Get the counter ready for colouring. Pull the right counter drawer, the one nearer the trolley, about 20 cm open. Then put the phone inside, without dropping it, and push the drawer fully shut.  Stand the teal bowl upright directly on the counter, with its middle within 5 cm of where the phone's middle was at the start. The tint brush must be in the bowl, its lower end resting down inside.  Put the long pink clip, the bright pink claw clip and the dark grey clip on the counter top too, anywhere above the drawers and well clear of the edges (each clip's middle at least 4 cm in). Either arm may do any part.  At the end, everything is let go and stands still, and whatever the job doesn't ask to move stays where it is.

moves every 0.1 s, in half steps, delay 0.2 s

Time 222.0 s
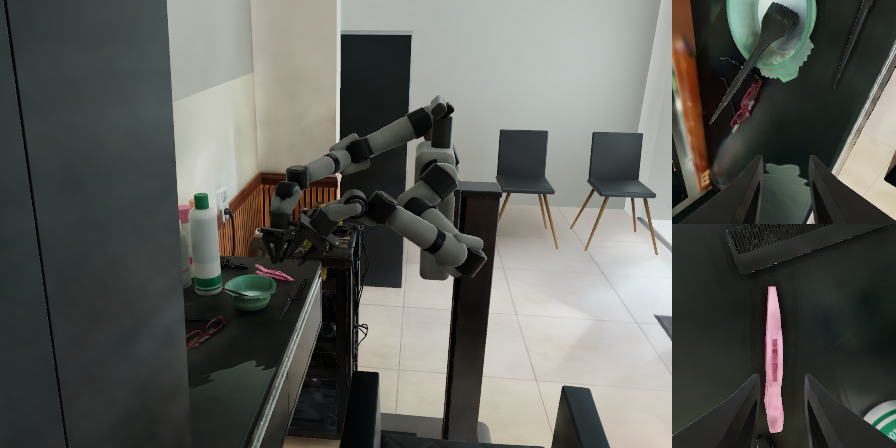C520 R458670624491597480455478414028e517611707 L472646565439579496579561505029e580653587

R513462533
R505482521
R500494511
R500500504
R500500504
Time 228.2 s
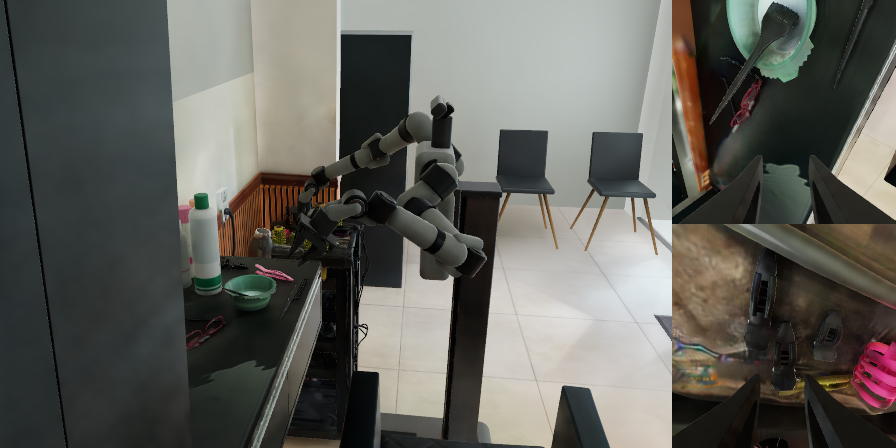C520 R466721812494599509400494497028e541627777 L472646565439579496579561505029e580653587

hold
hold
R497500497
hold
hold
hold
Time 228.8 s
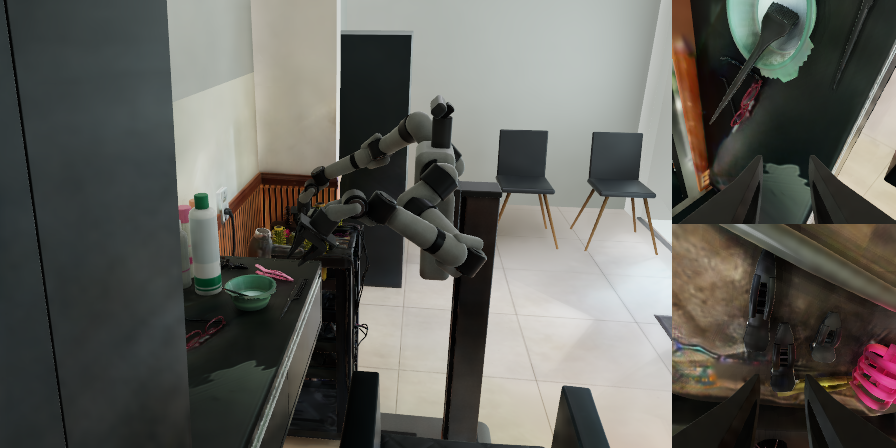C520 R465721811494599510400494497028e541627777 L472646565439579496579561505029e580653587

hold
R499510502
R499520504500502500500
R502520501
R505522498
R503518499
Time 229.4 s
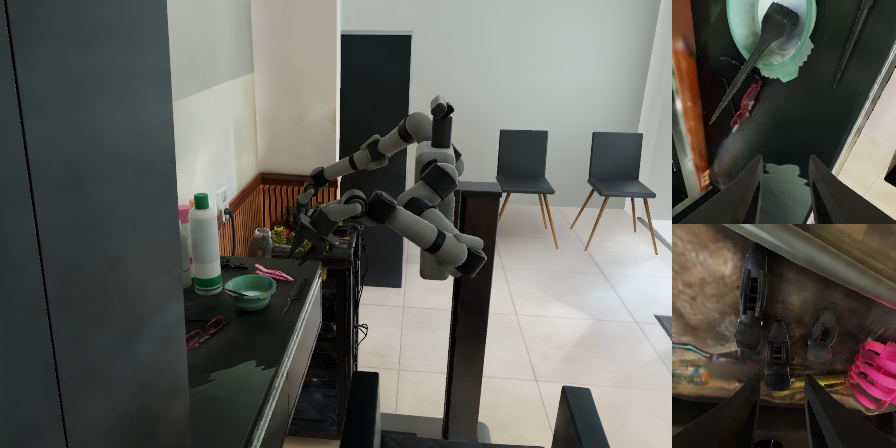C520 R465722812493599510400494497028e539628776 L472646565439579496579561505029e580653587

R502514501
R503516499
R502516501
R503514499
R503512497
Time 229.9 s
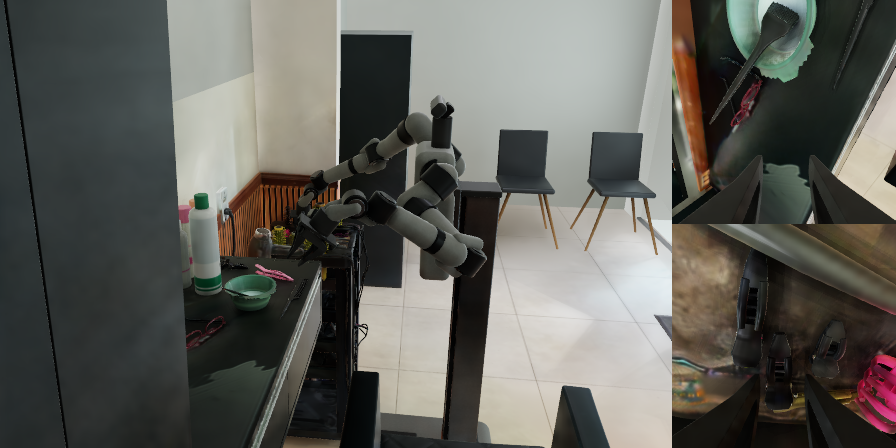C520 R464726812493599510400494497028e538631775 L472646565439579496579561505029e580653587

R501512498
R502508501
R504508500
R503504499500500500495
R503504499501500498495
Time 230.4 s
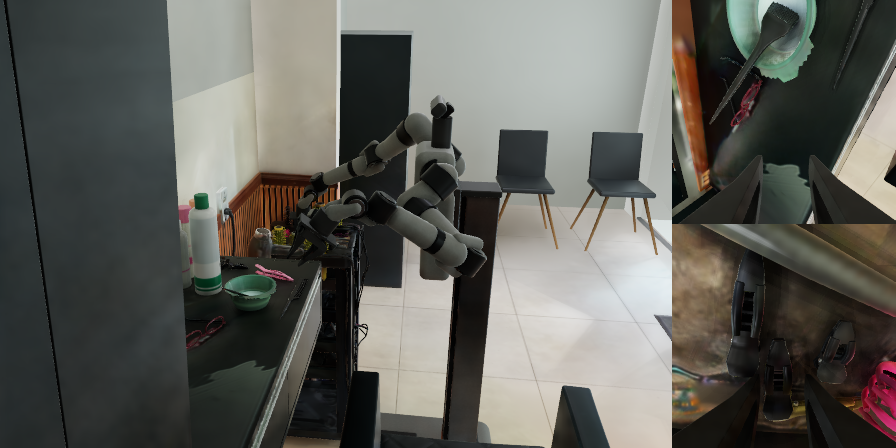C520 R464727812493599510400493497028e537632774 L472646565439579496579561505029e580653587

R503502499500502500491
R503502499500502500491
R502500501500500500491
R501500503500500500492
R503502503500500500495
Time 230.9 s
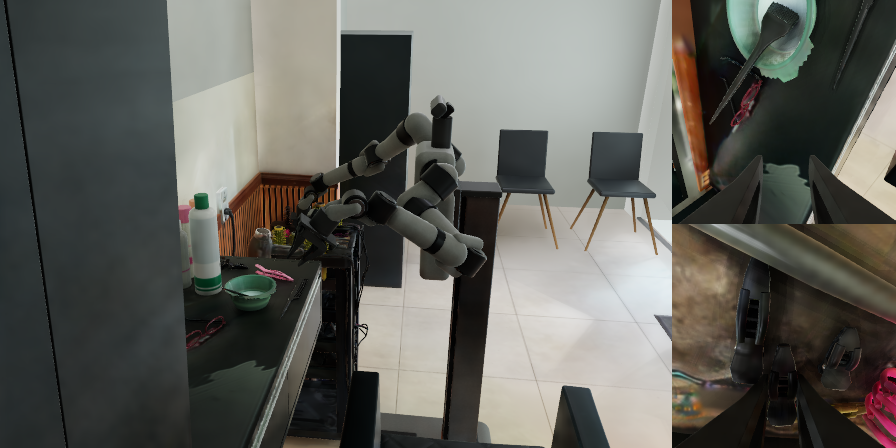C520 R465728812494599510400494497018e537632774 L472646565439579496579561505029e580653587

R501500503500500500495
R502500501500500500505
hold
hold
hold
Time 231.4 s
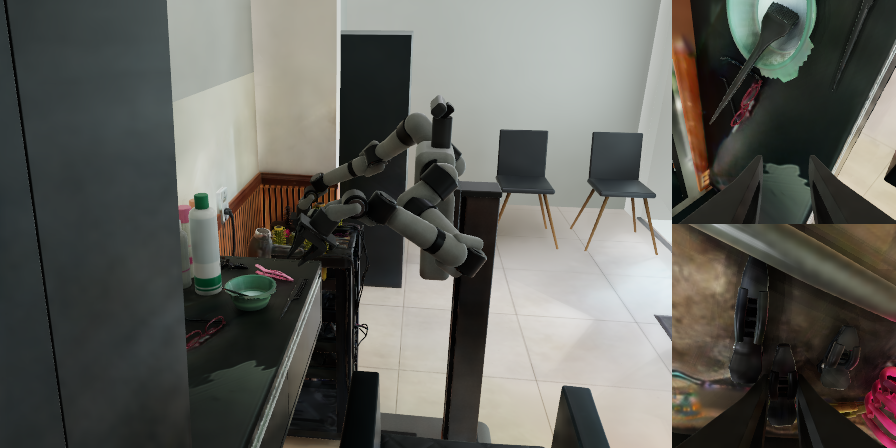C520 R465728812493599510400494497017e537632774 L472646565439579496579561505029e580653587

R500482500
R501462498
R498438499
R494416509
R500400511
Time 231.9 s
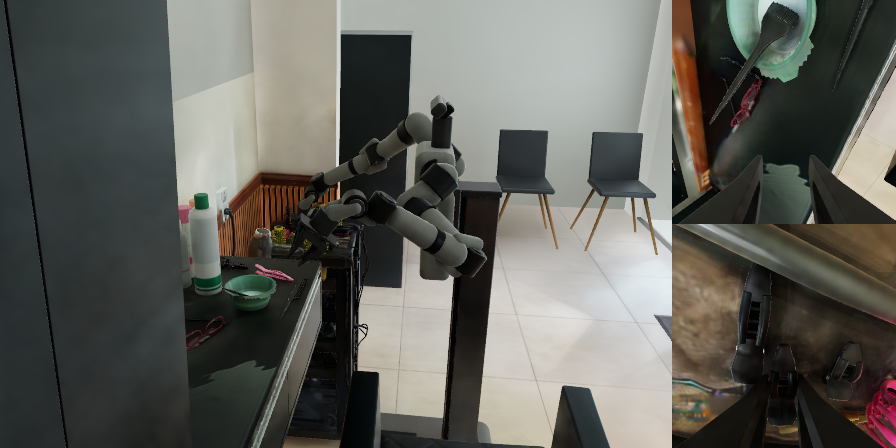C520 R466726809495600508400495496017e539629775 L472646565439579496579561505029e580653587

R510398506
R525396497
R530390495
R529388492
R526392493
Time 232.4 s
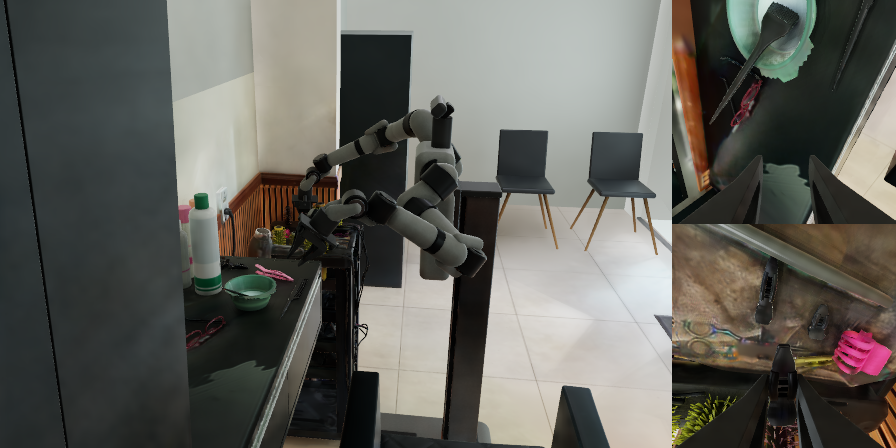C520 R468705806494599508400494495017e548613782 L472646565439579496579561505029e580653587

R524416494
R519438497
R513468501
R508488501
R506496502
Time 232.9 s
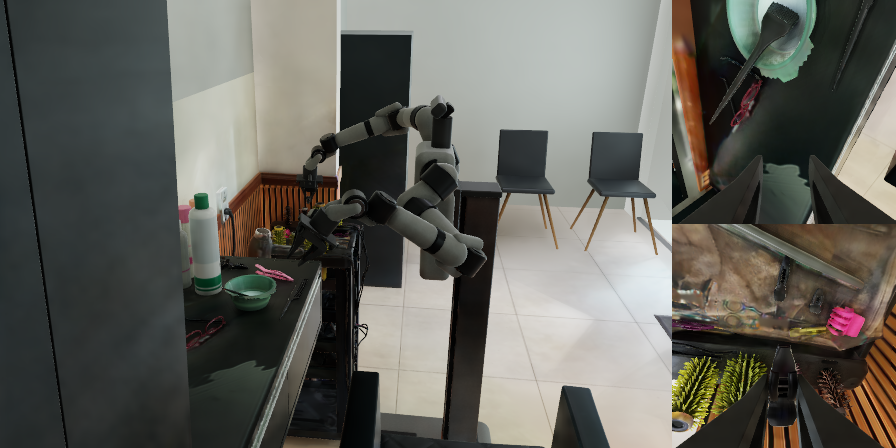C520 R472685803493599510400493496017e559600785 L472646565439579496579561505029e580653587

R506498502
R504500501
hold
hold
hold
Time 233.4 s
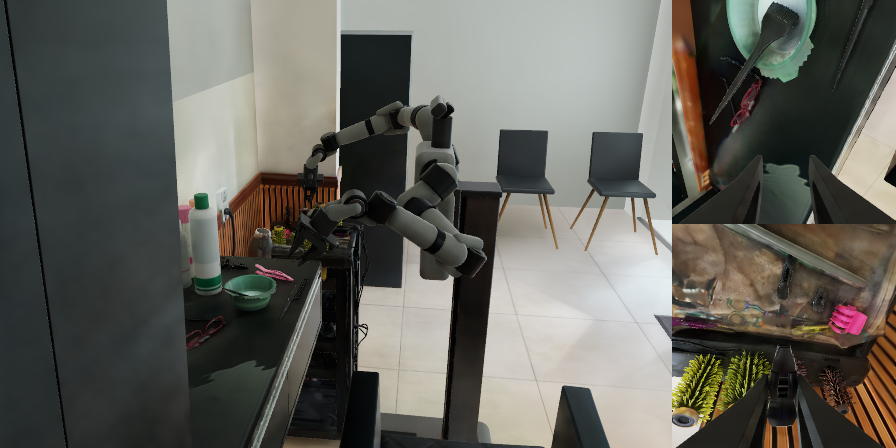C520 R473684803493599510400494496017e559599785 L472646565439579496579561505029e580653587

hold
R496500494e496502499
R482502476500494500500e485506494
R458506447498486499500e468512489
R436508417498480499500e450518480
R416510381497472501500e434522472
R405502359497468503500e425522462
R400498338499464504500e418524451
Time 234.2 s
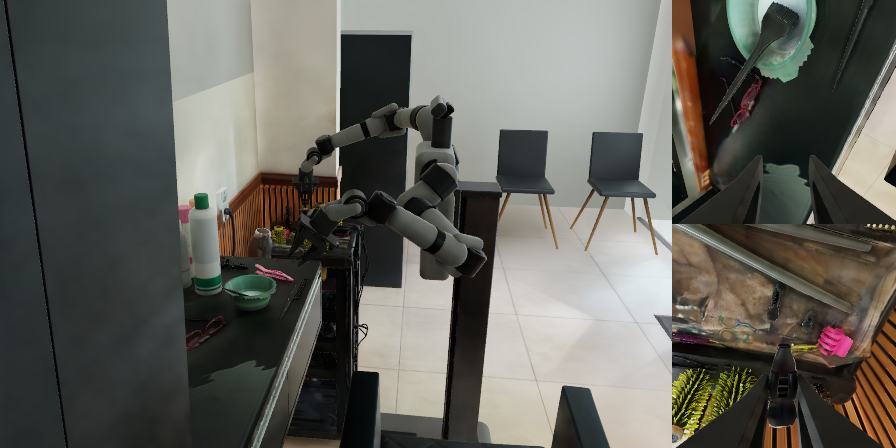C520 R467686793495600508401496490017e553601782 L472646565439579496579561505029e580653587

R403494314499460504500e414524440
R411492289497456503500e413524427
R421486274497456503500e415522415
R434480263499456504500e420518404
R451474253498454506500e427514396
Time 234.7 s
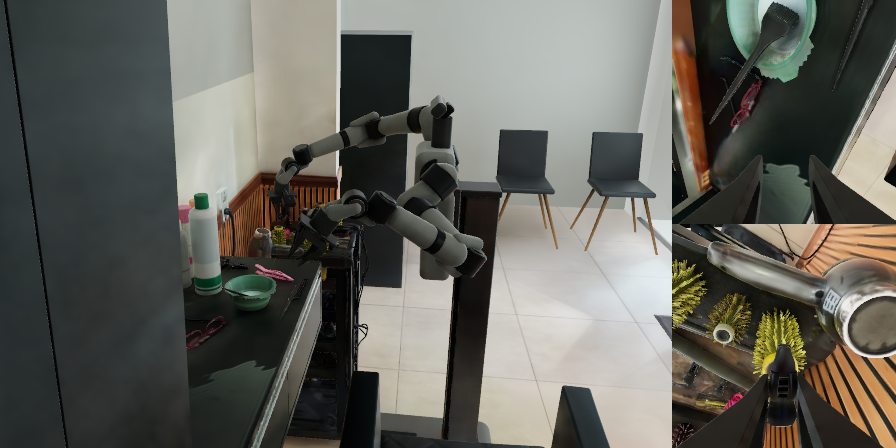C520 R446687752492600503408494461017e535607769 L472646565439579496579561505029e580653587

R471468250498454506500e438510390
R489462255498456506500e449506388
R506458266497458507500e460502388
R522458279497460507500e472498390
R533458300500464506500e481496396
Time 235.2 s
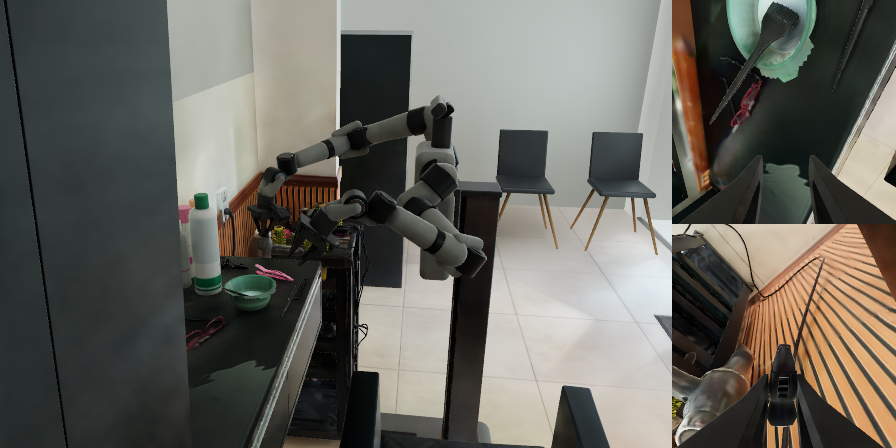C520 R439680695489599498428491431017e520610745 L472646565439579496579561505029e580653587

R538458321500468506500e489494403
R541462346500472506500e494494416
R539468378500478506500e498494433
R531476411499484504500e503494449
R516484448501490503500e502496468
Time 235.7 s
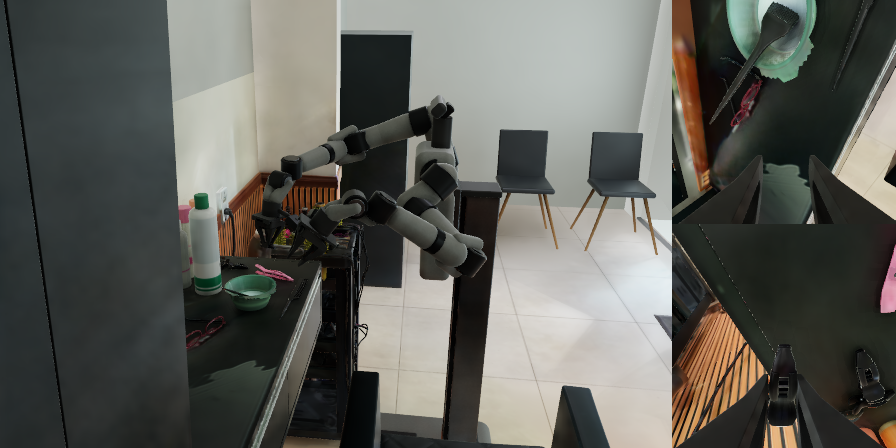C520 R448672652486599494449487415017e516609724 L472646565439579496579561505029e580653587

R504492480e502498484
R498496493
R498498495
R498498493
R500496494
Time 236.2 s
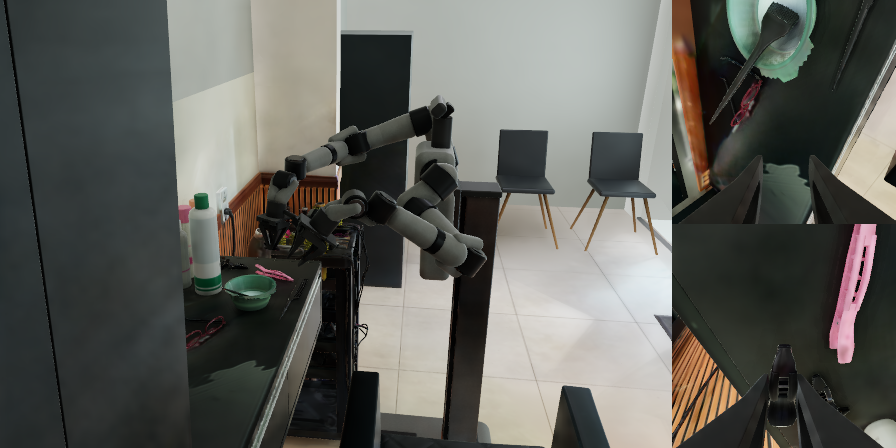C520 R451669644485599493454487412017e516608718 L472646565439579496579561505029e580653587

R501496492
R500496494
R500496496
hold
hold
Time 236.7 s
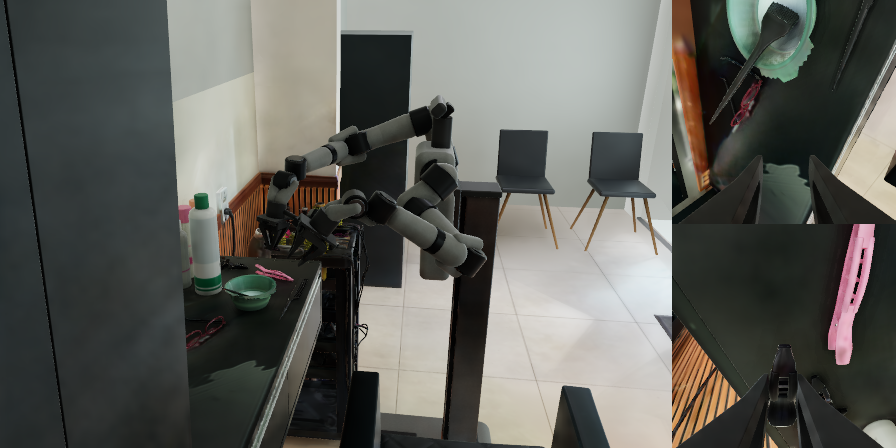C520 R451669643485599493454487412017e516608717 L472646565439579496579561505029e580653587

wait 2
R493520497
R488540491
R495532490
R503530488
R499530491
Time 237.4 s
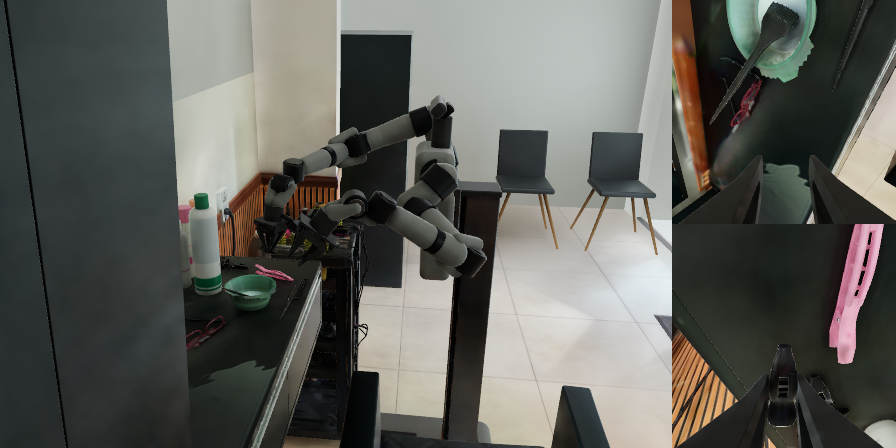C520 R449673643484599494454488412017e516609715 L472646565439579496579561505029e580653587

R499532491
R500526494
R502520494
R504518495
R503520497
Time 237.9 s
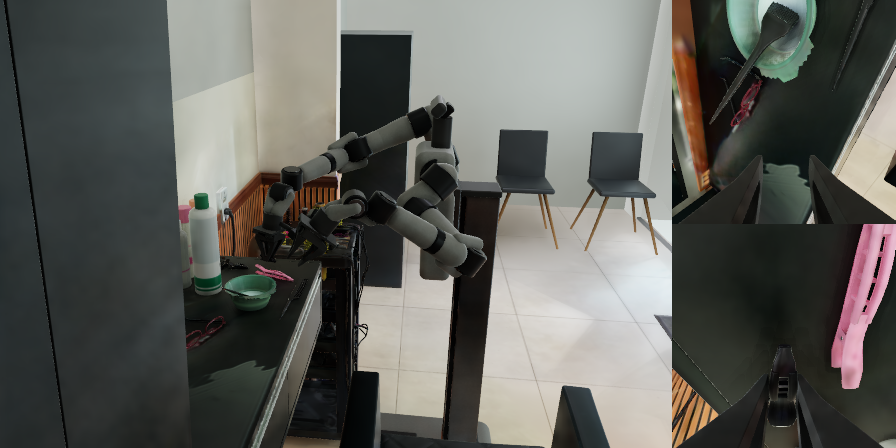C520 R448678642484599494454487412017e516612712 L472646565439579496579561505029e580653587

R503520499
R503518499
R503518497
R503514497
R503510497
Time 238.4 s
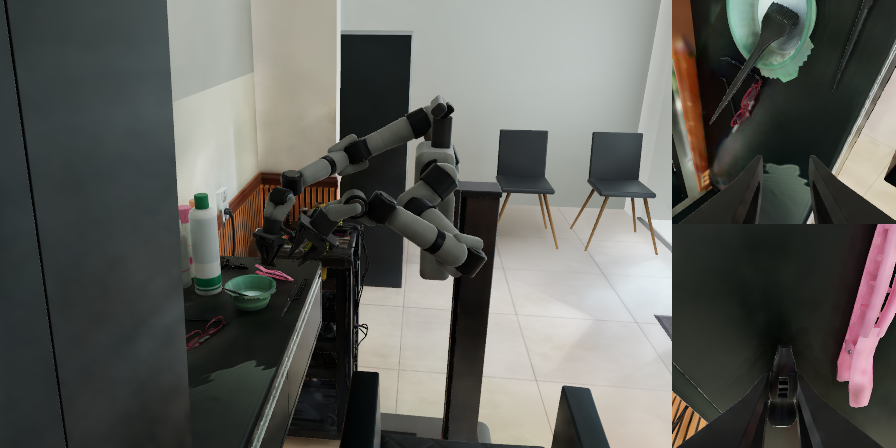C520 R448681642484599494454487412017e516614711 L472646565439579496579561505029e580653587

R501506496
R501504496
R503504497
R503504497
hold
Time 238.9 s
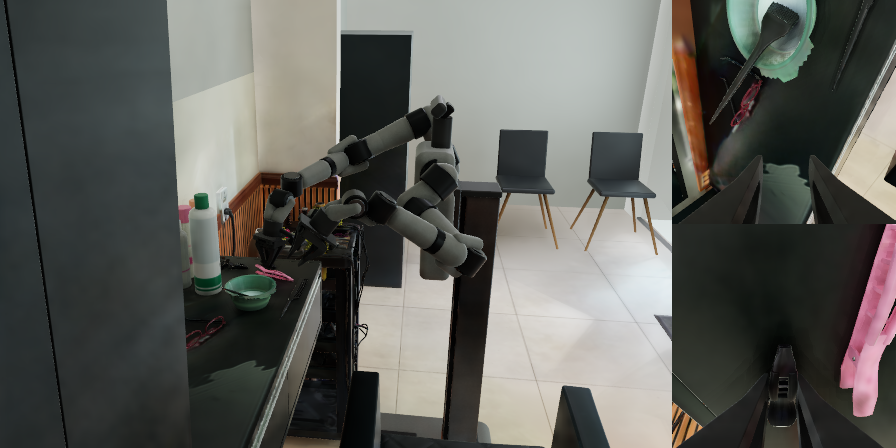C520 R448682642484599494454487412017e516614711 L472646565439579496579561505029e580653587

hold
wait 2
R500500500498500499514
R500500500498500499510
R499500502500502500506
hold
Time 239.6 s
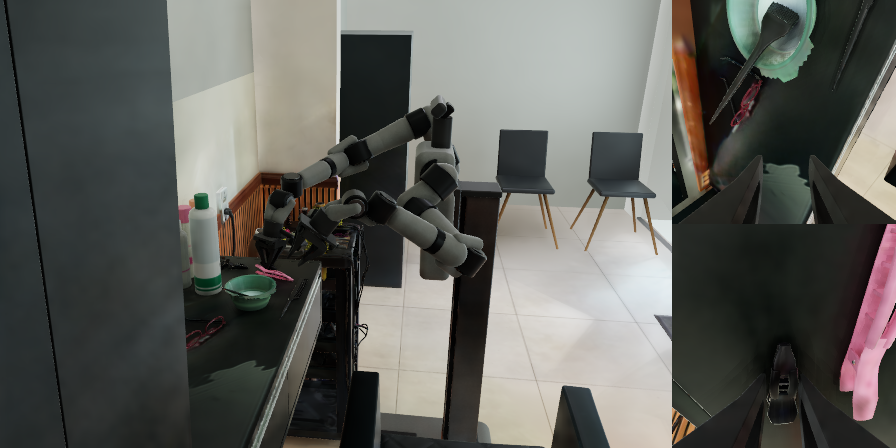C520 R448683641484599493454487412024e516614711 L472646565439579496579561505029e580653587

hold
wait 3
R500482500
R500466500
R504440506
R503420519
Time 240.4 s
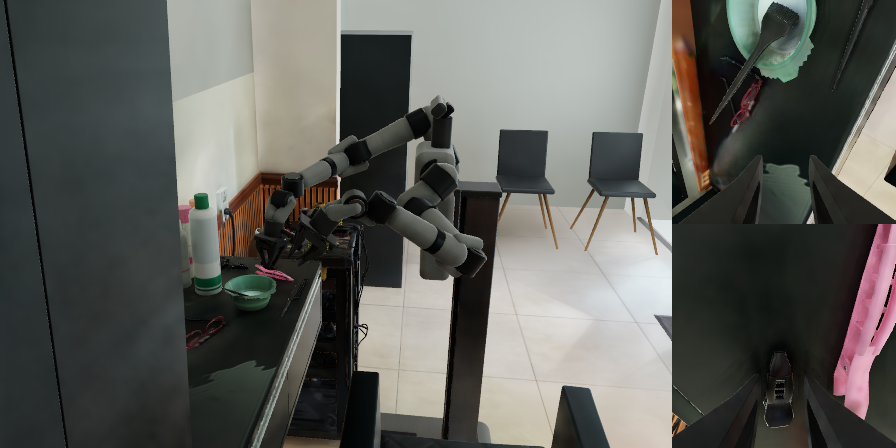C520 R450682640485599492455486412027e516614712 L472646565439579496579561505029e580653587

R514416531
R523420539
R520440538
R510458534
R502480522
